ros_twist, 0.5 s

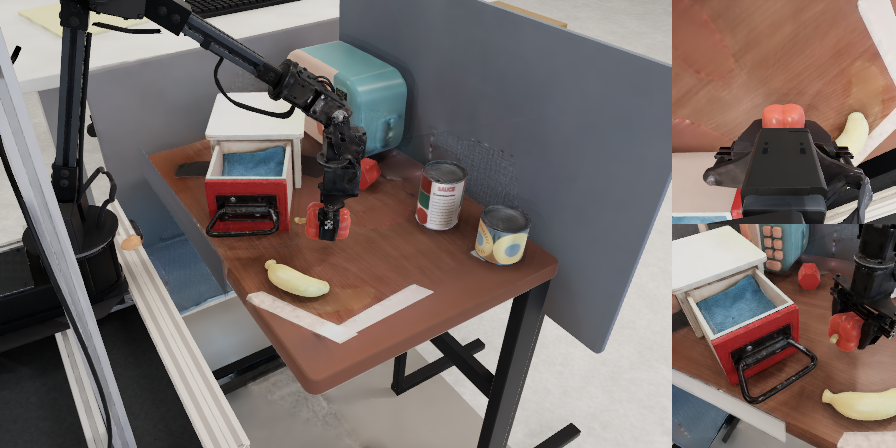R 304 -80 48, -4 1 -100, -52 -86 1, 41. Camera -12 -642 510, 41 70 -59, 87 -50 1

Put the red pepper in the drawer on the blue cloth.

twist: {linear: {x: -0.032, y: 0.093, z: 0.152}, angular: {x: 0.01, y: 0.00, z: -0.39}}
gripper: {position: 0.000}
